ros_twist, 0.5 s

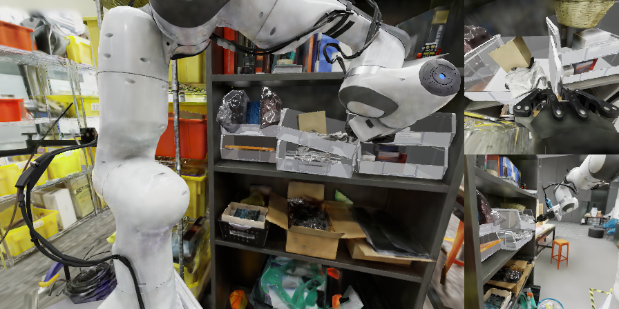R 646 -178 163, 71 51 -48, 45 -86 -24, 20. Camera -100 -380 289, 65 71 -27, 74 -67 1

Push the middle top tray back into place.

twist: {linear: {x: 0.013, y: 0.008, z: -0.005}, angular: {x: 0.00, y: -0.01, z: 0.01}}
gripper: {position: 0.000}
